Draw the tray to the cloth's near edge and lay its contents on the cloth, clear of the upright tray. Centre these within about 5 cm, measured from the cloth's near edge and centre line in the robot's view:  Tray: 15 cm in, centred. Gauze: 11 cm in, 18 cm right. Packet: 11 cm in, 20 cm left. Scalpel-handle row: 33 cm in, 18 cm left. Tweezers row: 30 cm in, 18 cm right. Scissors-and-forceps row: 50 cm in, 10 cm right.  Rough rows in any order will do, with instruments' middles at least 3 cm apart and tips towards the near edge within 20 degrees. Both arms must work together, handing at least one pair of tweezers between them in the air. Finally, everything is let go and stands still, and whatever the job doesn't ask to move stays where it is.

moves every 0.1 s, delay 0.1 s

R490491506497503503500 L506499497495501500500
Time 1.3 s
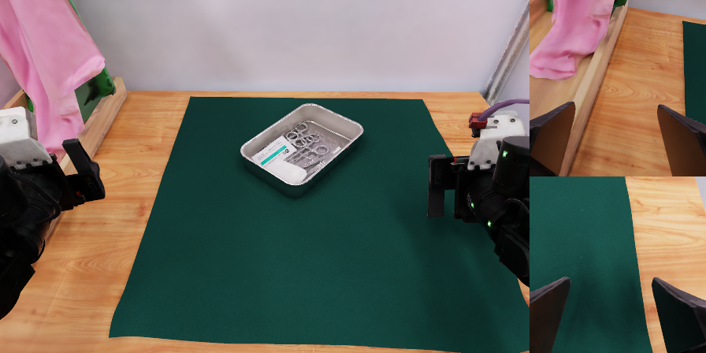C545 R583608356519536592597477489087 L417597355478508597597498522086

R480481511494506506500 L512498494490502499500
R472470518493510509500 L517494492486503499500
R481469517497511508500 L512494496488501499500
R485476511493514509500 L511503496483500499500
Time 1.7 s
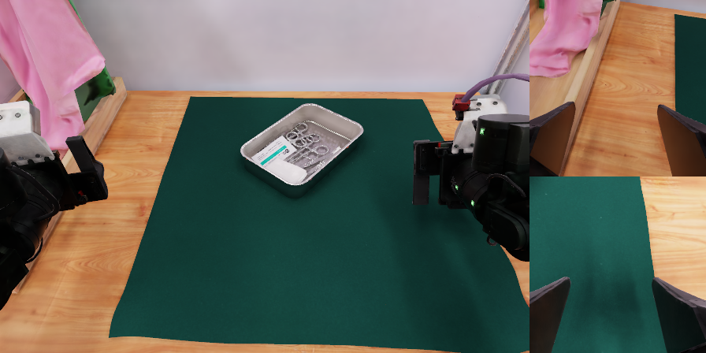C545 R575603361517540590598481490087 L421594353482512598598499518086

R485485506489516509500 L511513492478500499500
R479480510488516510500 L515509490477501499500
R471478516489516511460 L517500489479501499500
R472487513486518512460 L518500487477501499500
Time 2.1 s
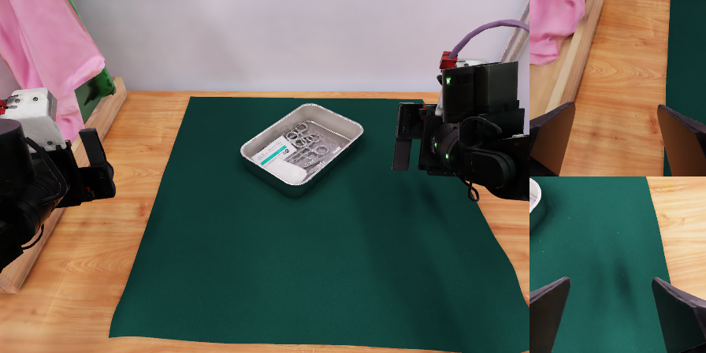C545 R568595366521548585598489482081 L426595352485529595599502515086

R479496508486518510460 L515503487479500499500
R477500507486518510476 L515503485478500499500
R475500508486519510480 L515503484477500499500
R478499508488517509491 L513502486480500499500
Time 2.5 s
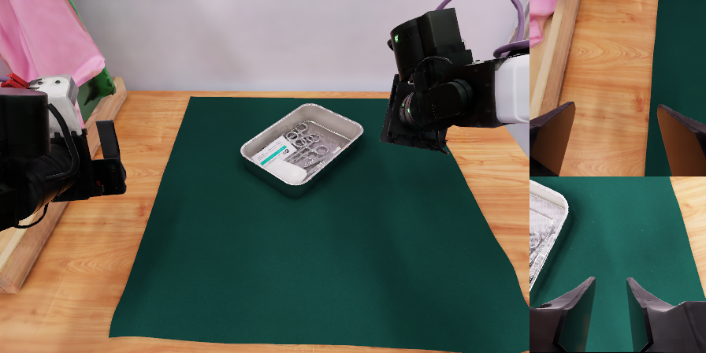C545 R560593372524559577596497473034 L432595350489545589599503511086

R474497510489517509500 L515501486479500499500
R474497509488518510500 L517502484478501499500
R477496508489516508500 L517500486481501499500
R474497510489516509500 L519498486481501498500
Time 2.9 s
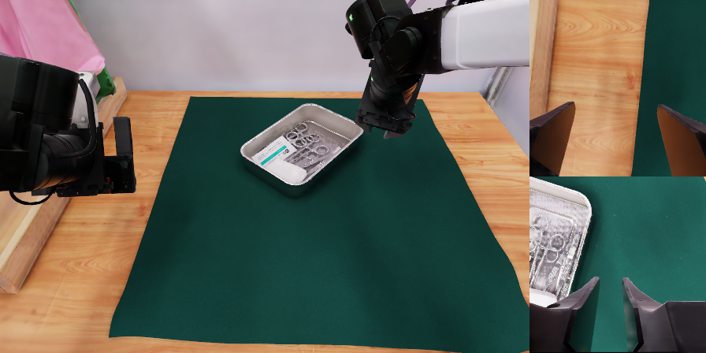C545 R549593378526571565591504459025 L437595346490564577600506507086

R472499506487516510500 L520499484479501498500
R474498506488514509500 L518498486481501498500
R473499504488513509500 L518497487482502497500
R478500498487512508500 L514498485484501498500
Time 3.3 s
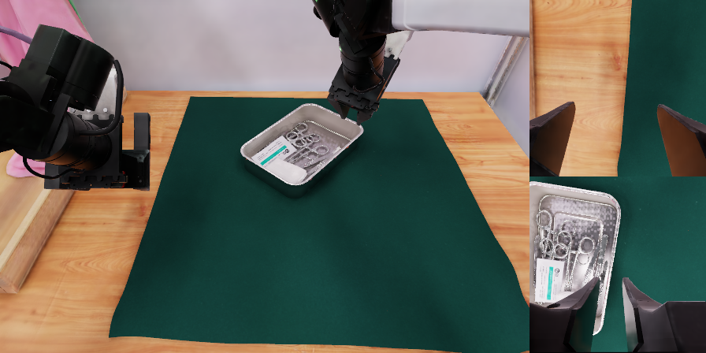C545 R541592385527578556585509448025 L443595344492576564600507504086

R480498499488511507500 L514497487485501498500
R482499498490510506500 L514496489487501498500
R488500494491508504500 L511495491490501498500
R494501491493506502500 L511495492491500498500
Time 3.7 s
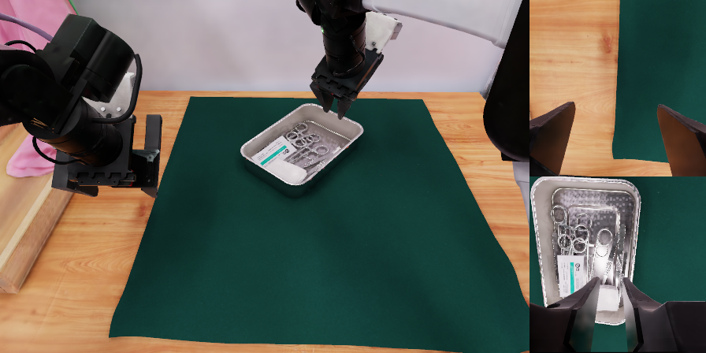C545 R535592388525584548579511440025 L446596341494584554600507501086

R498500490495504501500 L511494492491501498500
R500499491496502500500 L512494494491501498500
R500498494 L512494494491501498500
R500497496 L512494493491500498500
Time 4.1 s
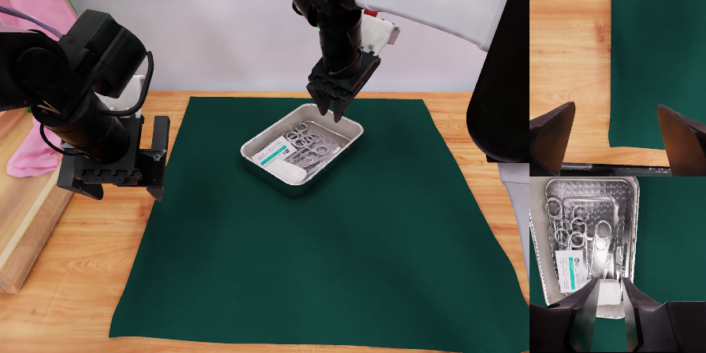C545 R533593387525587543577509437025 L449596339495589546600506498086

R500496498 L512494493491500498500
R500497498 L509494494492500498500
L506494495495500499500
R500502498 L504495496497499499500
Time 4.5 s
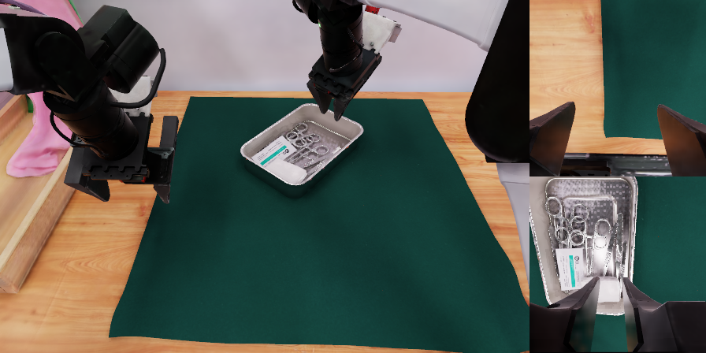C545 R533592386525587542576509436025 L452596338496592539600505497086

L503494498
L503494499
L503494500
R500499502 L503494501
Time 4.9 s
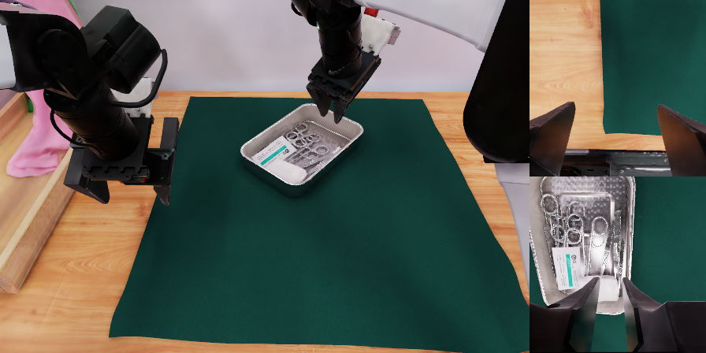C545 R533593385525588541576508436025 L452596337496593537600505497086

R500498502 L502497500
R500498502
hold
hold
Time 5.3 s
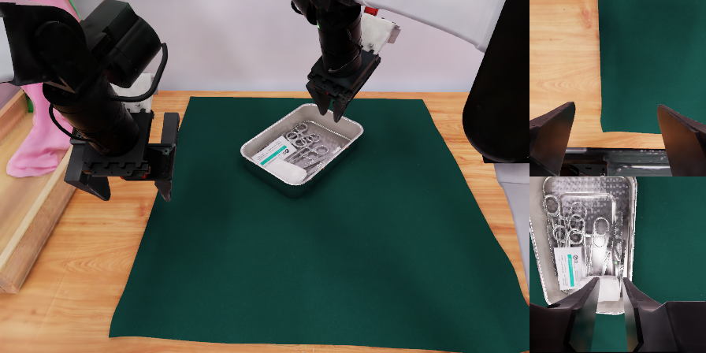C545 R533593386525588541576509436025 L453594337497593537600504498086

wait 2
R505513497498500501500
R509525494496500504500
R511537492494500505500
R510536492495500508500
R506513501501500509500
